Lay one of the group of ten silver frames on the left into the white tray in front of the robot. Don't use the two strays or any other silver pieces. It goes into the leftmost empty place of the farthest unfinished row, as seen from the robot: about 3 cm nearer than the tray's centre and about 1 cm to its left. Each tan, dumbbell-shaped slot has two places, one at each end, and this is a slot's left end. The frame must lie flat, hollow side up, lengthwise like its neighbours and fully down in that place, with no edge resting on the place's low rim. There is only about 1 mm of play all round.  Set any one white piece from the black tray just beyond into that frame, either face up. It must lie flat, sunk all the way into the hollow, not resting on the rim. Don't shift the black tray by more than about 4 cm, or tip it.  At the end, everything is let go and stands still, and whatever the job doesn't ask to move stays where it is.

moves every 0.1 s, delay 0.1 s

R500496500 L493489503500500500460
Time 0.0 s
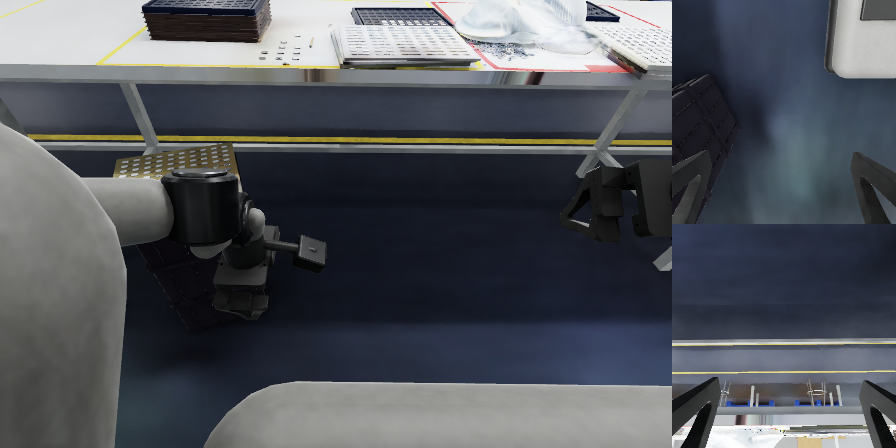C545 R571564312498583556400498500090e613560227 L467613319501600503498503400089e410526265

R499493499 L484479505499500500460
R499490499 L478471507499499501460
R500488500 L477470506499499501466
R500488500 L478471505498500500482e504470481
R499488500 L477471505498499501495e505471481
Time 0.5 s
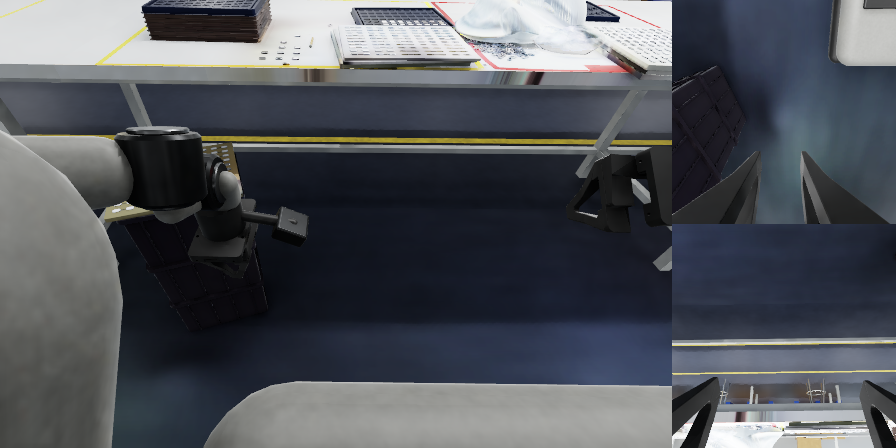C545 R571561312498583555400497500090e613558228 L460602323502600503497503400022e409519259

R499489500 L474469509
R499489500 L477468509
R499488500 L476471507
R499488500 L476472505
R500488500 L476471506
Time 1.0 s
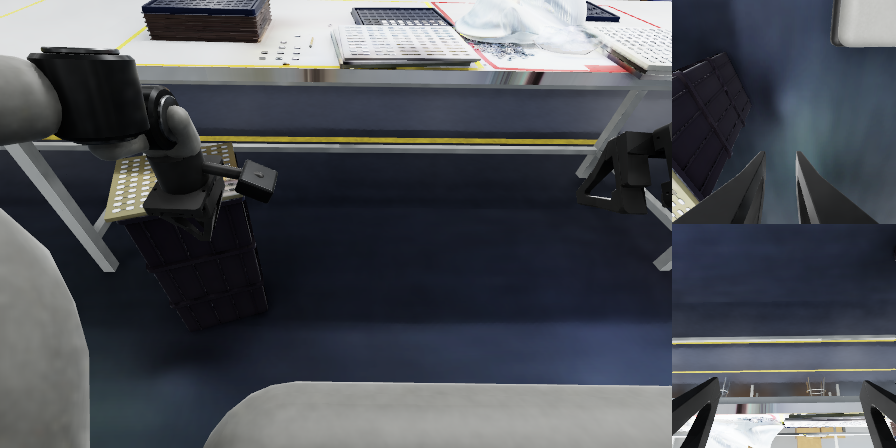C545 R571555312498583556400497500090e614555230 L450587328501600503497503400019e411509251

R499490499 L476471506
R499494499 L477471506
R498497499497499500500 L478471505
R499492499 L477469505
R500489499 L476468507
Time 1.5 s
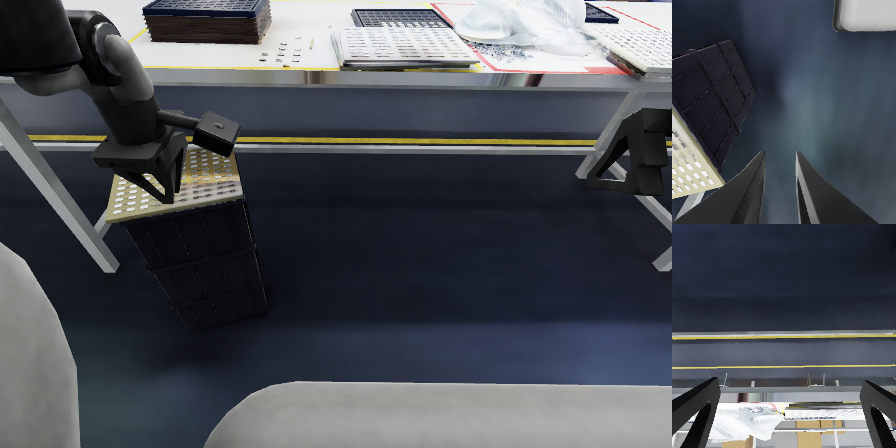C545 R571550312498582557400497500090e614552231 L439573333500600504497504400019e411505247

R500489499 L477469505497499500500
R499489499 L478468505
R499490499 L481472505e503485499
R499490499 L485477503
R500492499 L489480504
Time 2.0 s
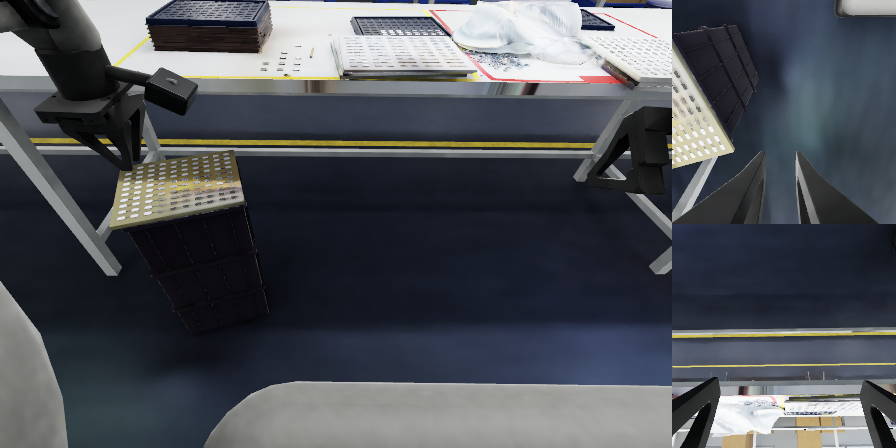C545 R571550312498582557400497500090e614552231 L428564337500600502498502400019e412504246

R500495499 L494486502
R500497499 L493491500
R500497499 L494492499
R500497499 L494490500
R500499499 L495493500
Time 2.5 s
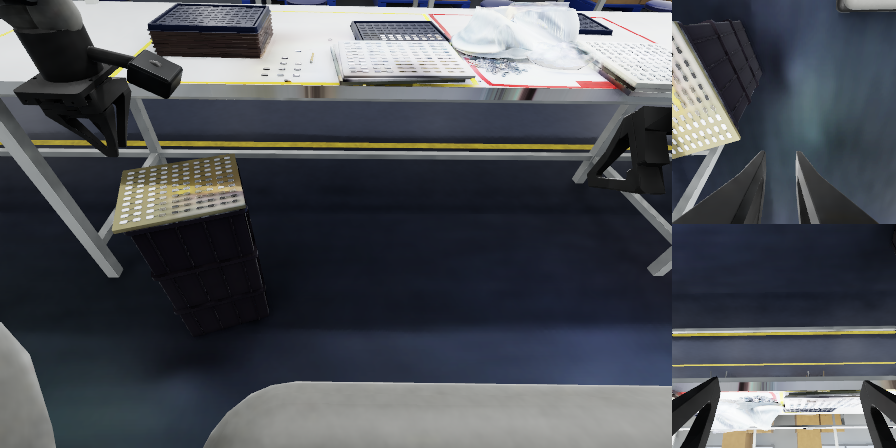C545 R571550312498582557400497500090e614552231 L426561338500600503498503400019e412503247

R500499499 L496496499
L496496499
R500498499 L496495499
R499498498 L497495499e502493501
R500498498 L496495499
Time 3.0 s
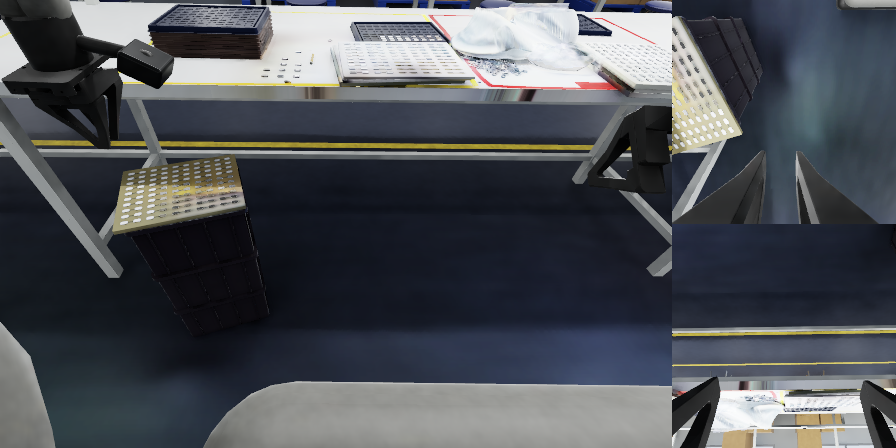C545 R571550312498582557400497500090e614552231 L424559339500600502498502400019e412503247

L498496499
L500498498
L500499498
R500502499 L500500498
L499500498
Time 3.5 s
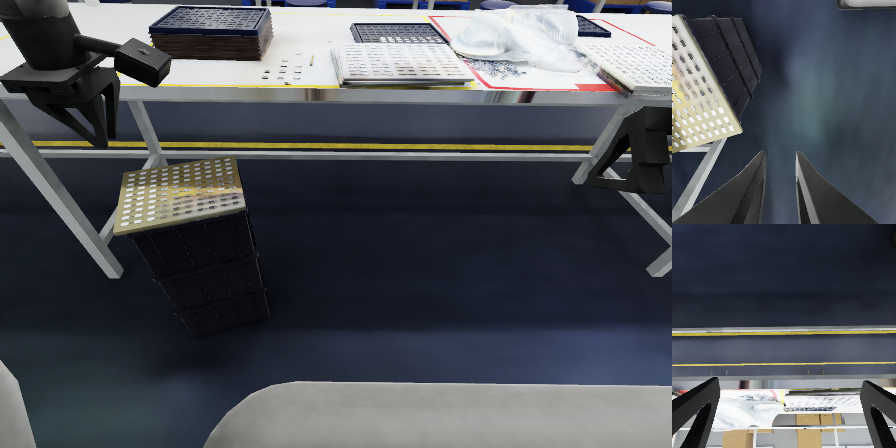C545 R572551312498583556400497500090e614552231 L424559339500600502498502400019e412503247

L499499497
L499500498
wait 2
B504498501
B509496501
B513494500
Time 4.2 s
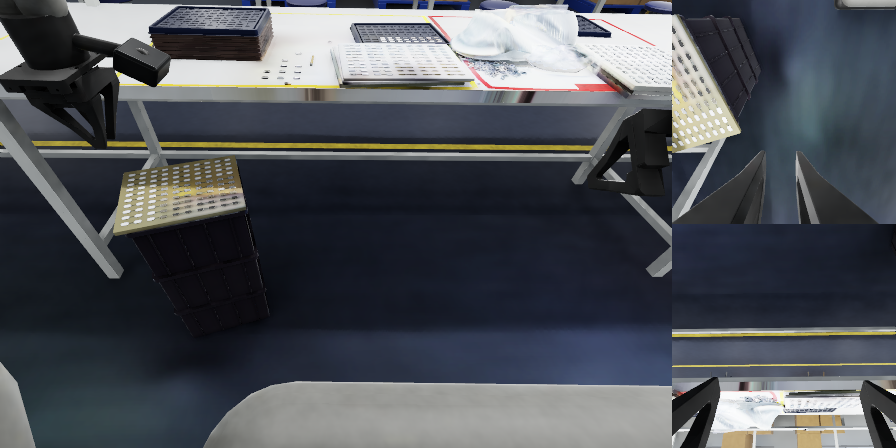C545 R572551312498583556400497500090e614552231 L423559339500600501498501400019e413503247

B516492500
B517491500
B517491500
B517491500
B517491500
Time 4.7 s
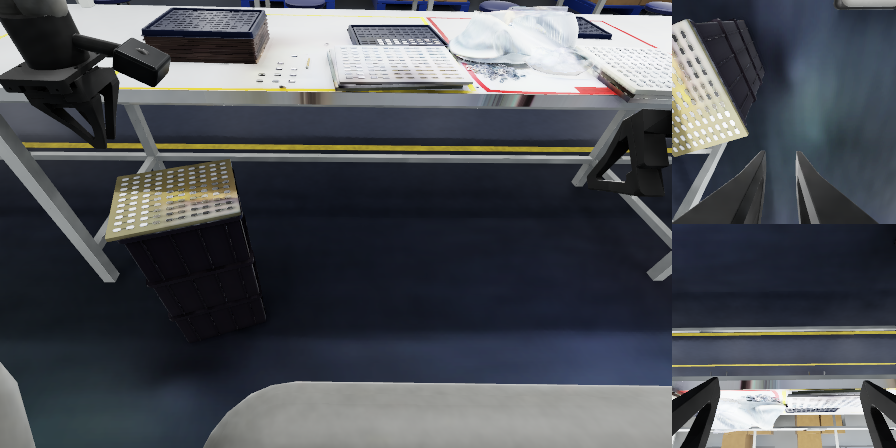C545 R572551312498583556400497500090e614552231 L423559339500600501498501400019e413503247

B517491500
B517491500
B517491500
B517491500
B517491500
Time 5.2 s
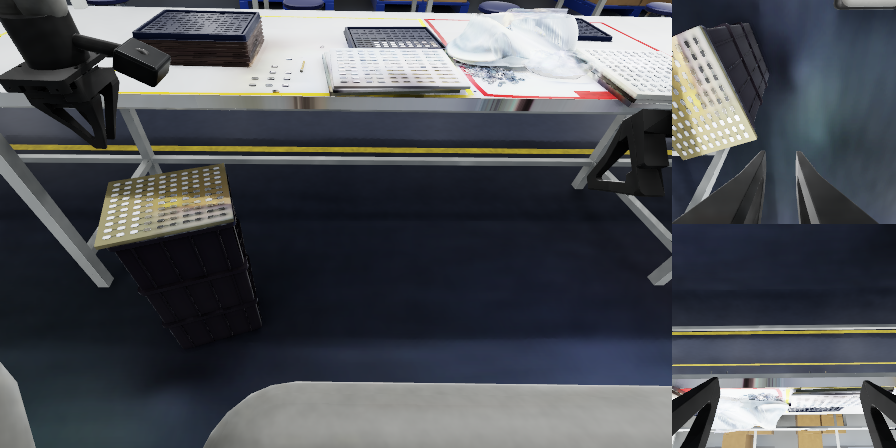C545 R572551312498583556400497500090e614552231 L423559339500600501498501400019e413503247

B517491500
B517491500
B517491500
B517491500
B517491500
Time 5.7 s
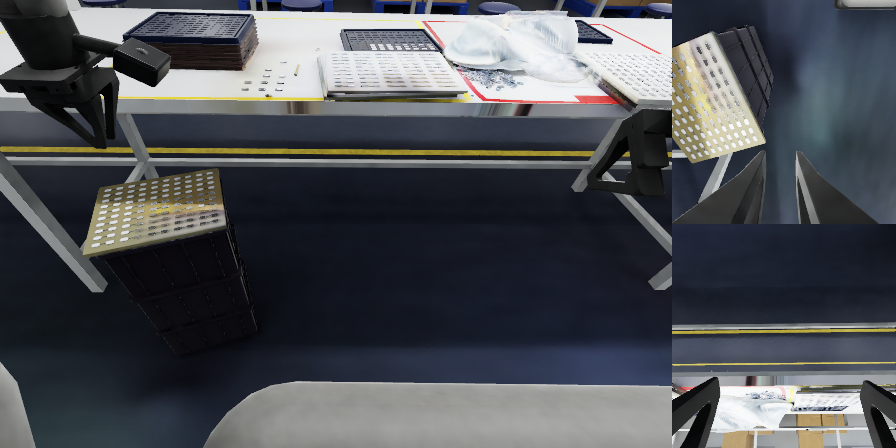C545 R572551312498583556400497500090e614552231 L423559339500600501498501400019e413503247

B517491500
B517491500
B517491500
B517491500
B517491500
